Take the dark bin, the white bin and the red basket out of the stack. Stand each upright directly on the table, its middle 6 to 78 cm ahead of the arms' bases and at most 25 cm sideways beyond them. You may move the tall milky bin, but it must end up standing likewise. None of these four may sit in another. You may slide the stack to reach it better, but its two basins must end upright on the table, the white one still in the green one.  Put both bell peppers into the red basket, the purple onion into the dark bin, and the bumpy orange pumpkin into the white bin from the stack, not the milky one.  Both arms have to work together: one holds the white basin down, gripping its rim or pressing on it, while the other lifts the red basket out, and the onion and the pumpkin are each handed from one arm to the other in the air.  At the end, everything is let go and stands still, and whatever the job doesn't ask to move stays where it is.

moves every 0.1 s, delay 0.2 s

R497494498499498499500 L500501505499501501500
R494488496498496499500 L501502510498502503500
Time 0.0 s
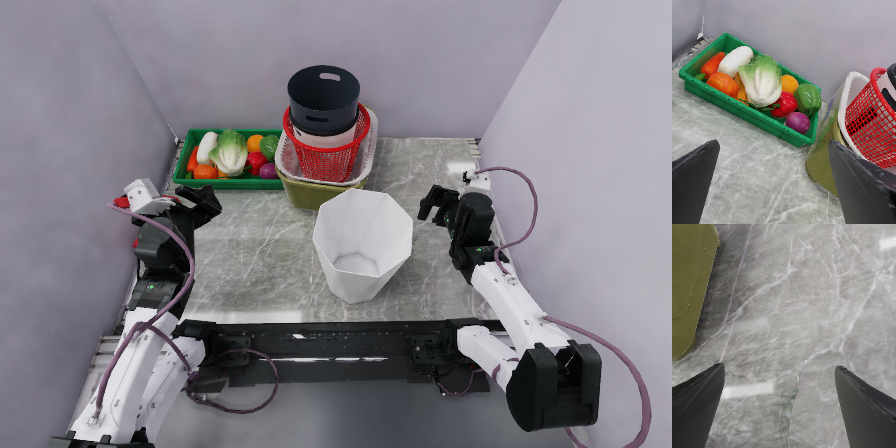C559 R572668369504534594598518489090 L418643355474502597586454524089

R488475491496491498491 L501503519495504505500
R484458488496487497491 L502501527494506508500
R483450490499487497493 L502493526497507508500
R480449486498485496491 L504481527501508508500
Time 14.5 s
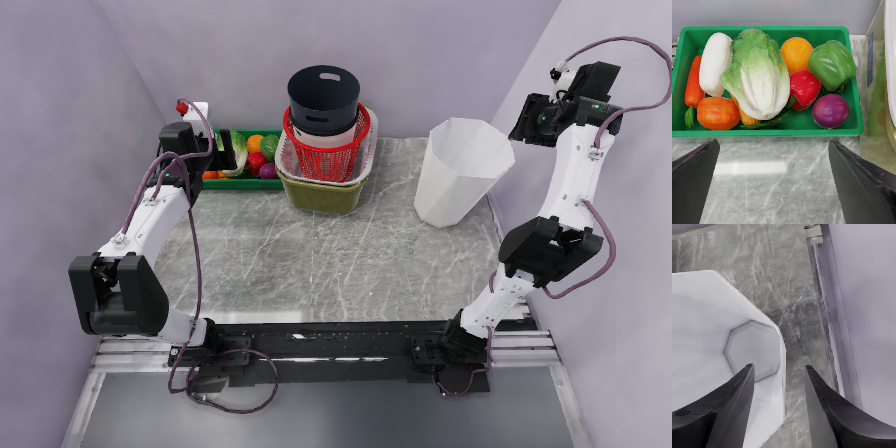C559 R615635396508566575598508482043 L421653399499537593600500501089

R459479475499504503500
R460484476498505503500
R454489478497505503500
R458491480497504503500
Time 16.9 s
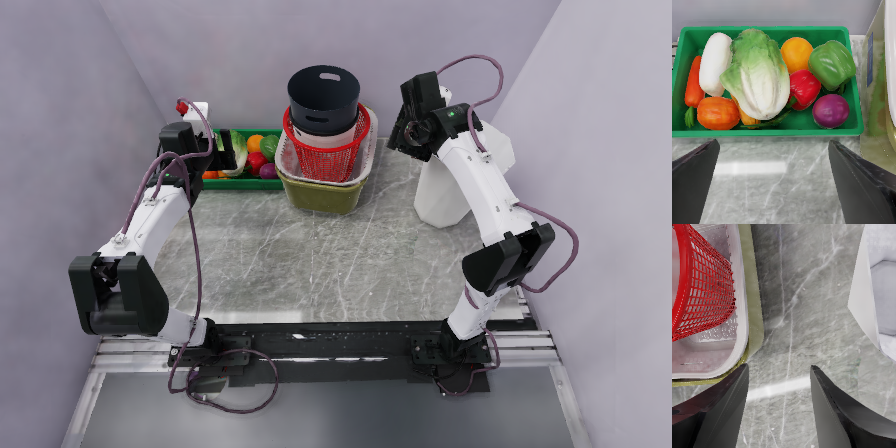C559 R545641391510571570594517469051 L421653399499537593600500501089

R475524508504505501500
R481520507504505501500
R482519506505505500500
R481517505504503500500
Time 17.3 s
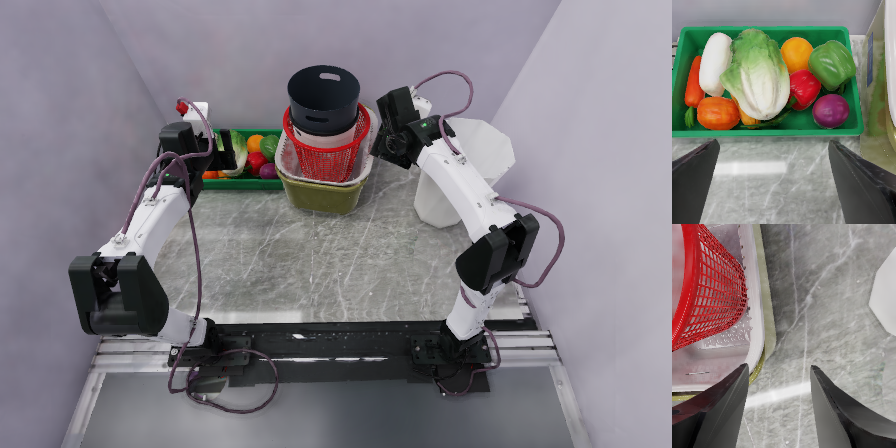C559 R537651393512569571592519467051 L421653399499537593600500501089

R484516504503503500500
R488513502502503500500
R491512501502503499500
R492511499502503499500
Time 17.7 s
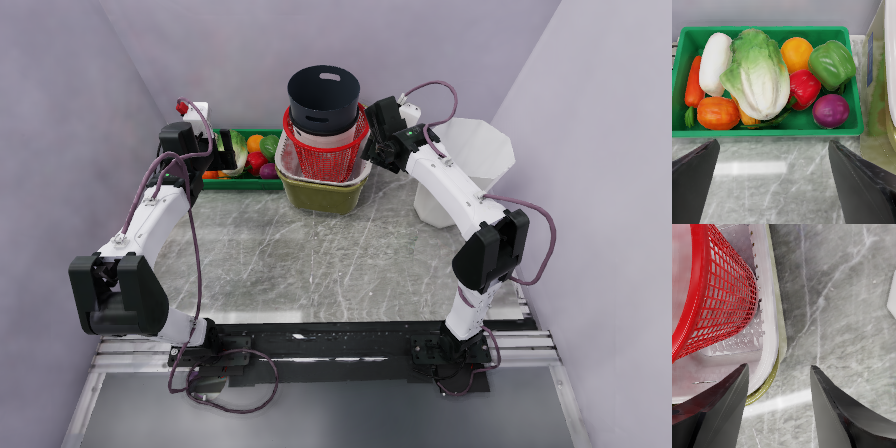C559 R532654395512567573592521466051 L421653399499537593600500501089

R492512499
R492512499
R492512499
R493512498
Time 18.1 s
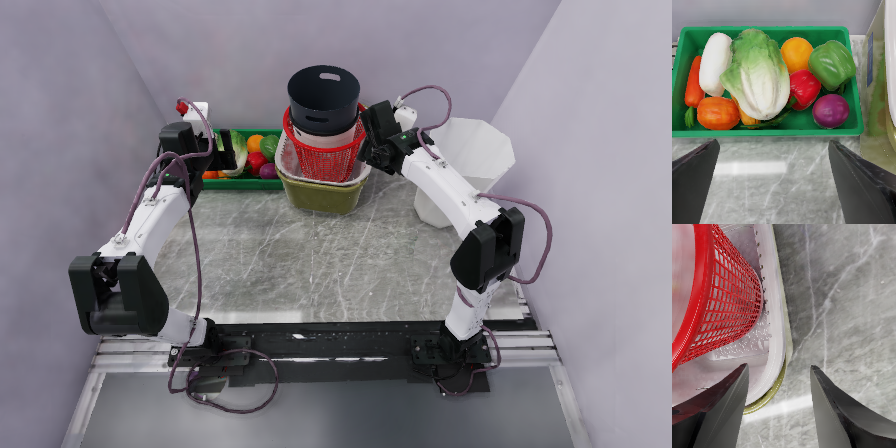C559 R530656396512566574591522465051 L421653399499537593600500501089

R495510496
R497508496
R498507496
R498506496
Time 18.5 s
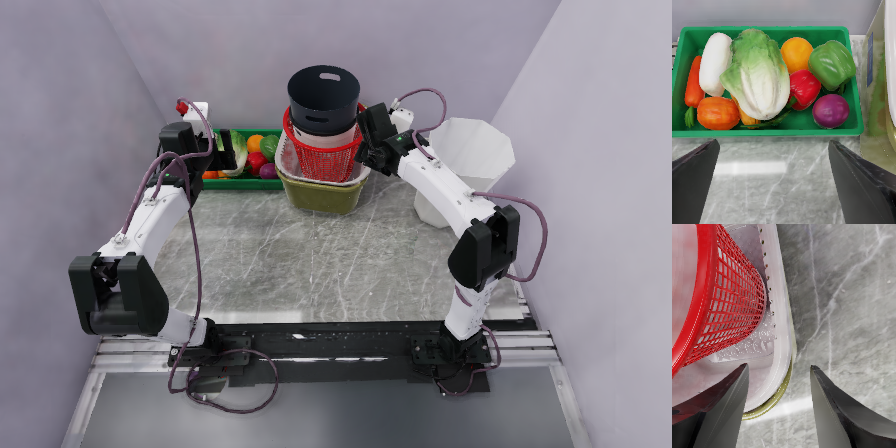C559 R528658397512566574591523465051 L421653399499537593600500501089

R498506495
R498506495
R499506495
R500505497
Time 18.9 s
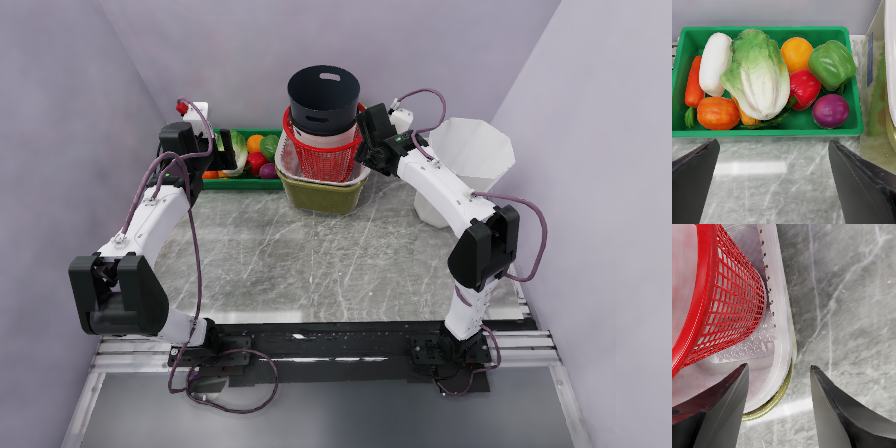C559 R528658397513565574591522465051 L421653399499537593600500501089

R502502498
R501500500
hold
hold
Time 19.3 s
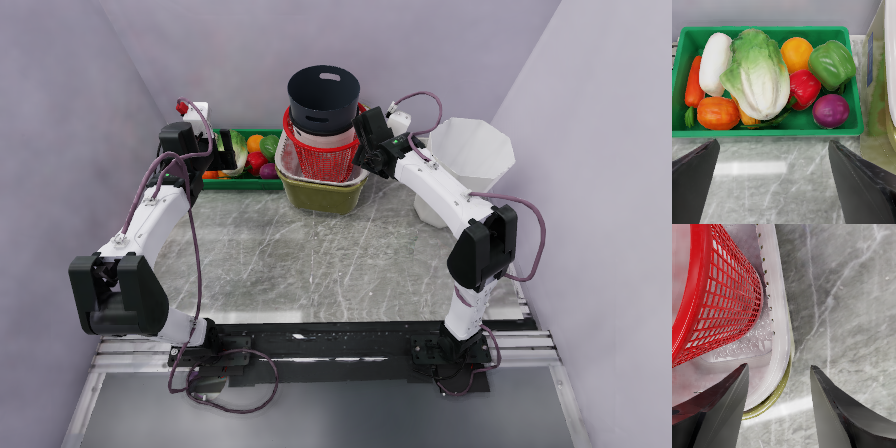C559 R528660396514566574591521464051 L421653399499537593600500501089

hold
R500506502
R500512505500499500500
R499521511
R499526515500498500500
R498525517501497501500
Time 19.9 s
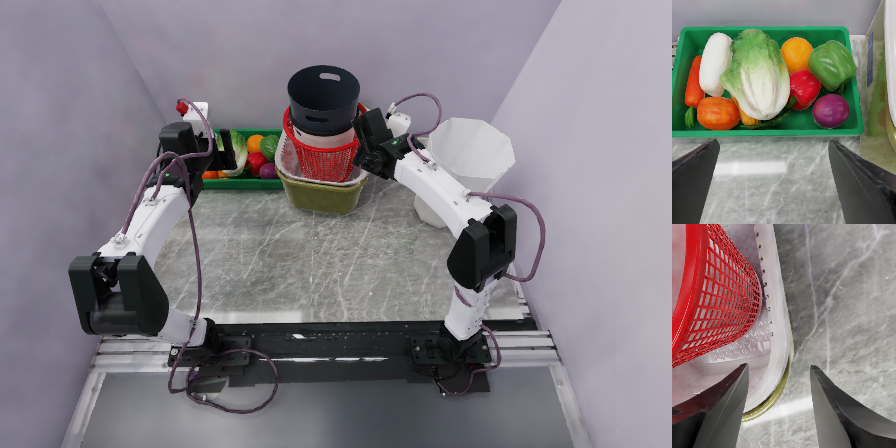C559 R528662396515566574591520464051 L421653399499537593600500501089

R498519515501496501500
R500512515502497501500
R500506515502497502500
R500506513502497502500
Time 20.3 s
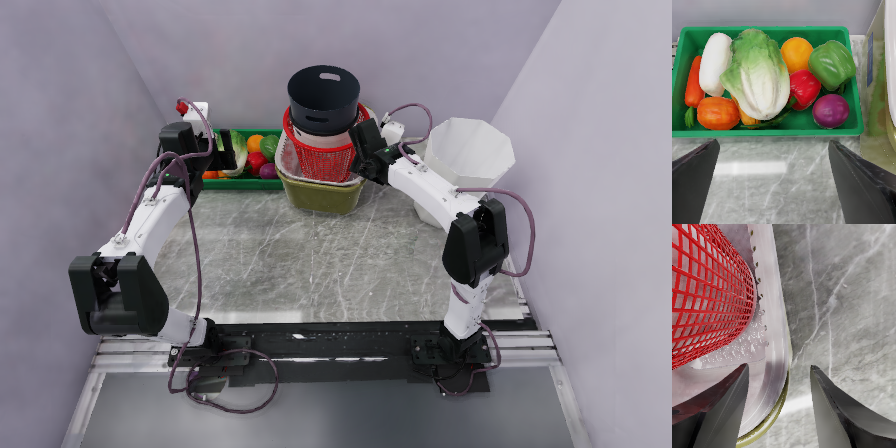C559 R527670399514566573592519465051 L421653399499537593600500501089

R501508511501497501500
R501508510
R501508510
R501507510
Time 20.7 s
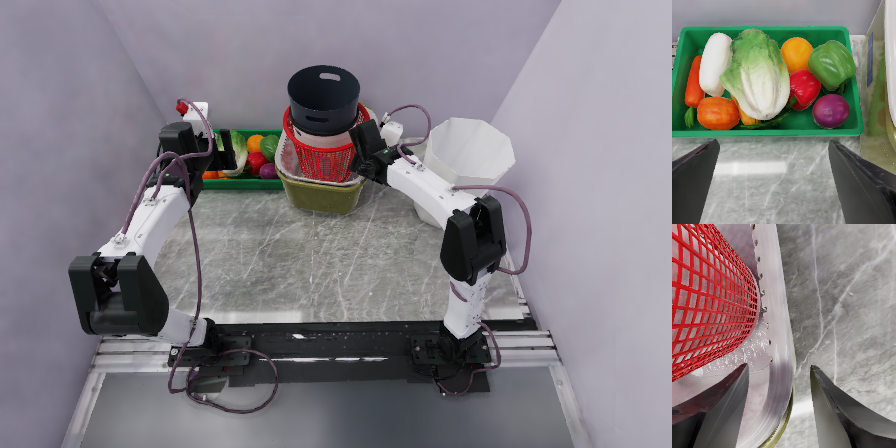C559 R526672402514565575592520466051 L421653399499537593600500501089

R501505509
R502503507
R502500506
R502498505
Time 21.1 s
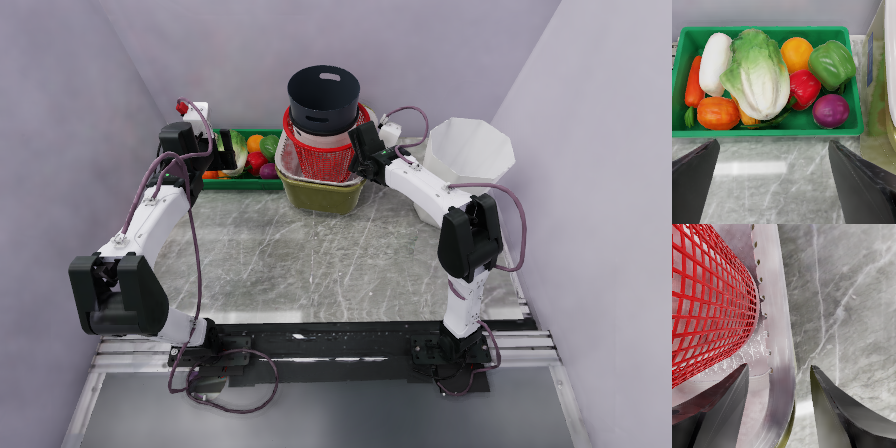C559 R526675403514565574592520466051 L421653399499537593600500501089

R502498504
R502499504
R502499504
R501499502
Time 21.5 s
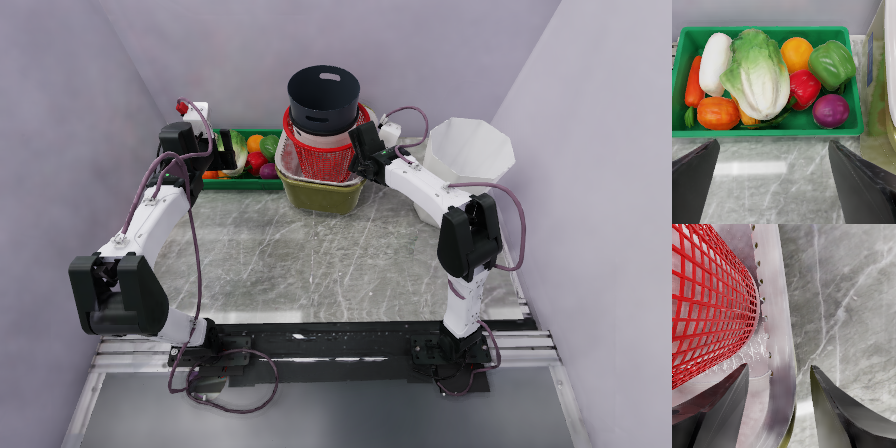C559 R526675404513565575592520466051 L421653399499537593600500501089

hold
hold
hold
hold
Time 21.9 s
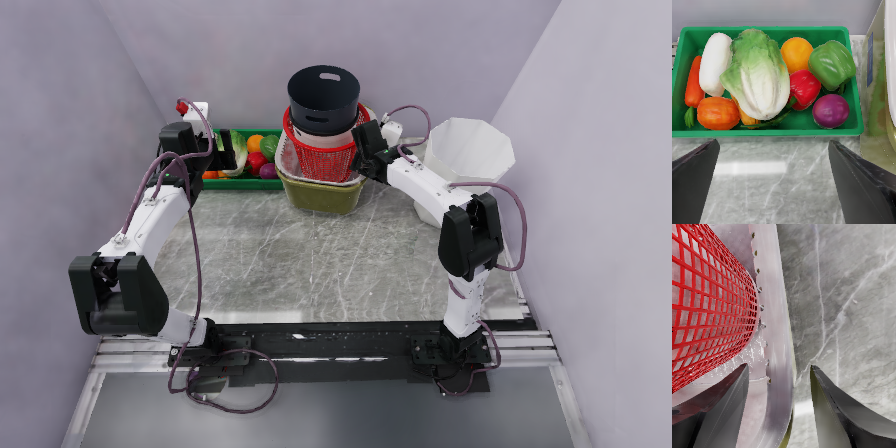C559 R527674404512565575592521467051 L421653399499537593600500501089

hold
R500500500500500500460
R500500500500500500460
R500500500500500500460
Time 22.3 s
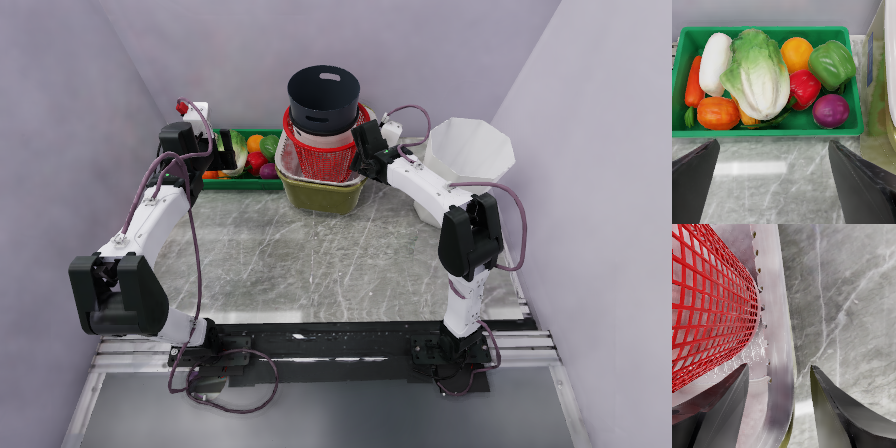C559 R527674404511565575592521468040 L421653399499537593600500501089

R500500499500500500481
R500500499500500500481
R500500499500501500481
R502500494
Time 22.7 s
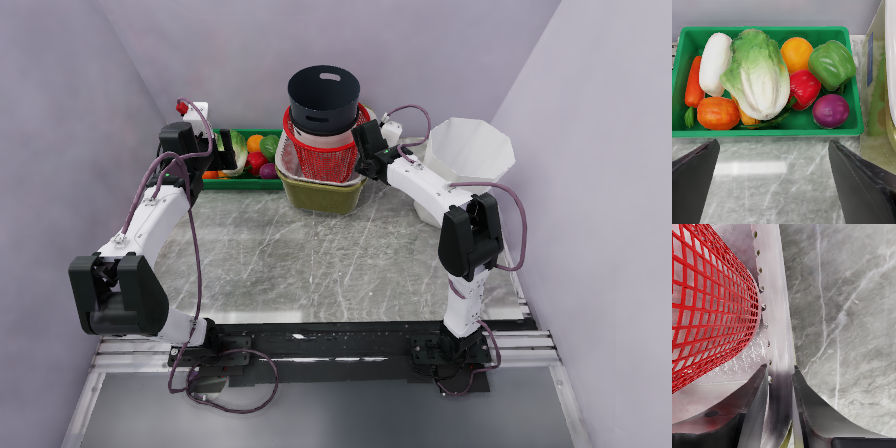C559 R527674404511565575592521468019 L421653399499537593600500501089

R505500489
R512500477
R518500464
R524501452497501498490
R529501445495501497490
R525501454494501496490
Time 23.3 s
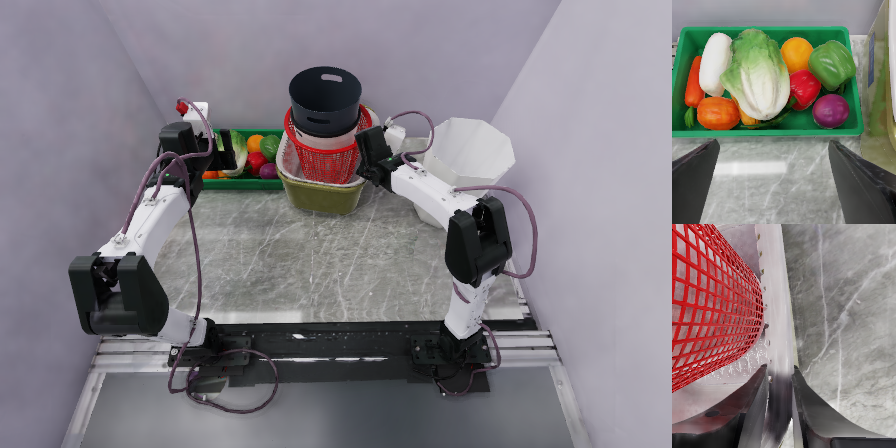C559 R529674400509562578591527469019 L421653399499537593600500501089

R525501454494500495490
R525501453494500495490
R522501458495499495490
R525501453494499494490
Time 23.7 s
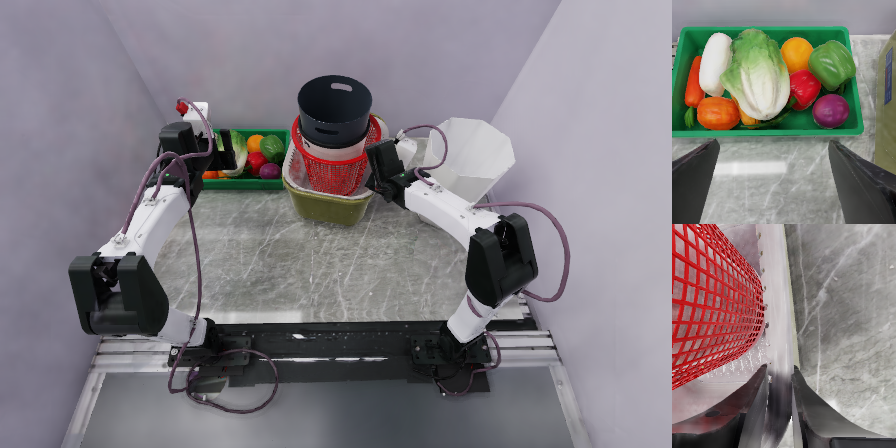C559 R533674391509562578590527467019 L421653399499537593600500501089

R525501451494499494490
R522501458495499494490
R521501458495499494490
R519501461495499493490
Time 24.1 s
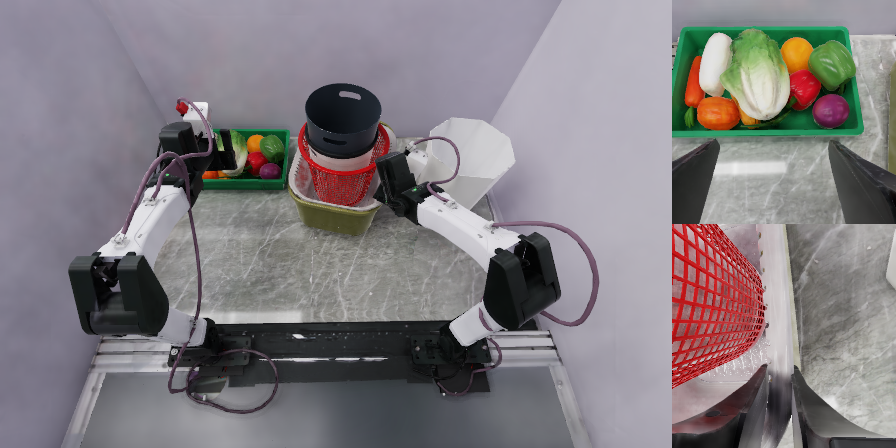C559 R538674381509562578590528467019 L421653399499537593600500501089

R516501468495498493490
R514501472495498493490
R511501479495498493490
R509501483496498493490
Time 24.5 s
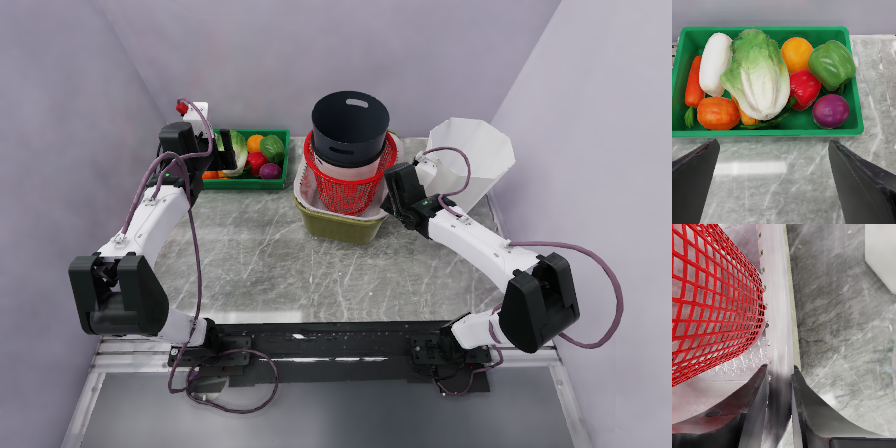C559 R542674374509563577590528466019 L421653399499537593600500501089

R508501485496498493514
R507501487496498493500
R506501488496498493535
R504499493498499495524
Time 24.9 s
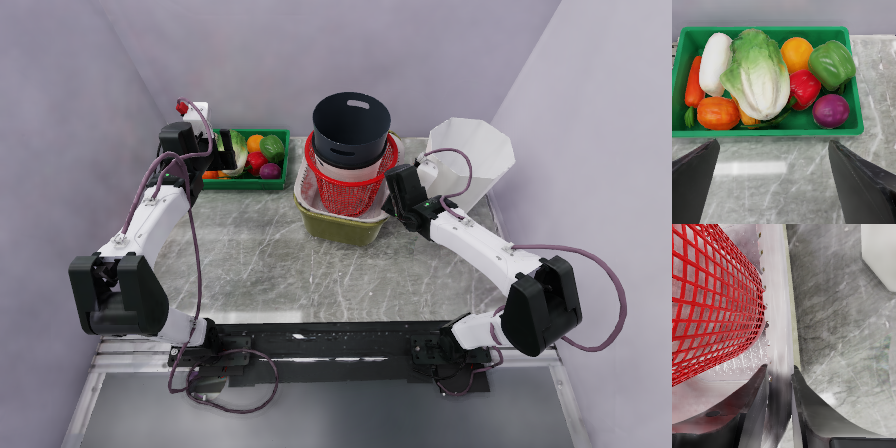C559 R543675372510564576591526467030 L421653399499537593600500501089

R502496496499500497516
R502496497
R501496497
R501495498
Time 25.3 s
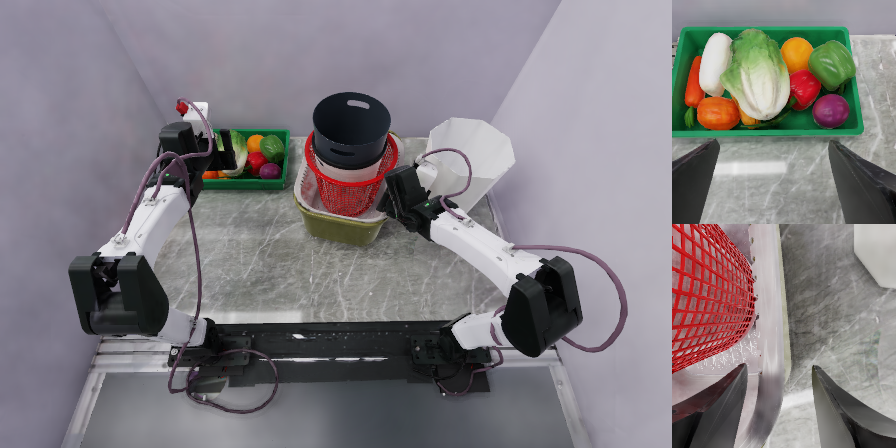C559 R543676371510565575592523467053 L421653399499537593600500501089

R502488495 L503502506498501498500
R503482493 L506505511496502496500
R503468487500499499500 L512509523491504492500
R503452484502499501500 L519516530486506489500
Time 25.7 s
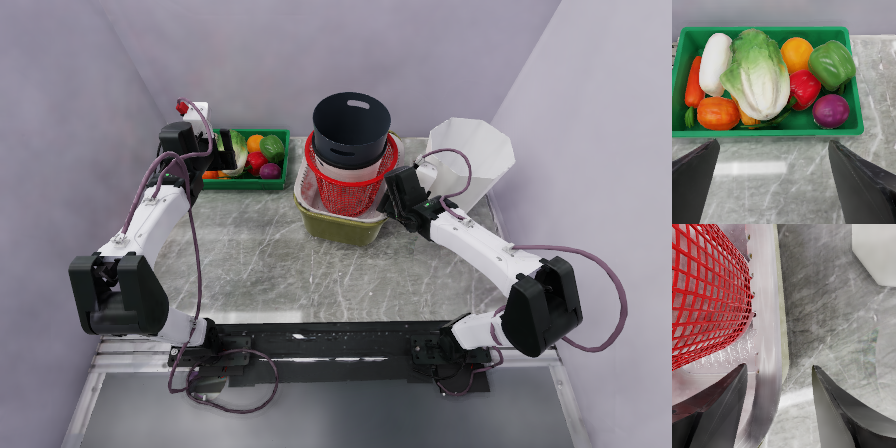C559 R544676370511567574592522467053 L421653400499537593600499501089

R502452486504499502500 L518518524486506489500
R499454480503496506505 L522525521483507487500
R496463473500493508505 L524529518481508485500
R494472475498492507500 L523523517483507486500
